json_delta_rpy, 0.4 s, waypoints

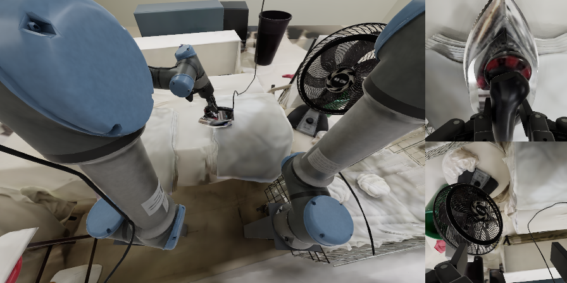R 261 -538 721, 47 3 -88, -3 100 2, 87. L 520 6 139, 4 -38 -92, 99 12 -1, 31. Camera -49 3 660, 57 3 -82, 3 -100 -1

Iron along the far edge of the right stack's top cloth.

{"left": {"position": {"x": -4.9, "y": 30.2, "z": -3.0}, "rotation": {"roll": 0.6, "pitch": 1.1, "yaw": 0.6}, "grip": 0.00}}
